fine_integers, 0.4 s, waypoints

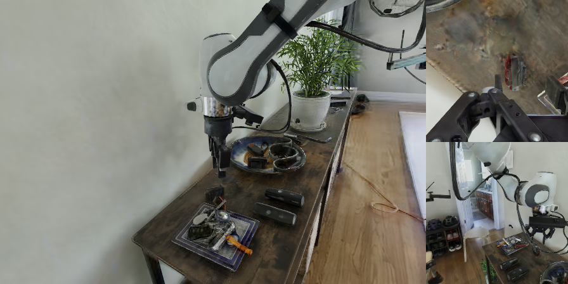R 681 -15 92, 2 7 -100, -75 66 3, 54. Camera 371 422 437, 54 -73 -43, -82 -56 -8
68079,-1467,9202,-12761,28161,775,5387

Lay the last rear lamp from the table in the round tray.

69507,-12,8802,-13427,27772,482,5388
